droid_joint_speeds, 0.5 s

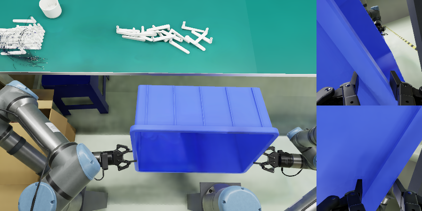R joints -146 -174 -79 -96 129 -13, 225 -584 392, 8 98 -16, -95 3 -32, 47. L joints -42 -190 -125 -42 42 195, 225 62 394, 10 -99 -4, -94 -8 -32, 47. Camera 20 -44 1694, 36 -1 -93, 1 -100 2

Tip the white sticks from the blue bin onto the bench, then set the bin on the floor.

[0.00, -0.10, 0.19, -0.08, -0.06, 0.35, 0.73, -0.20, -0.05, 0.06, 0.07, -0.18, -0.42, 0.72]
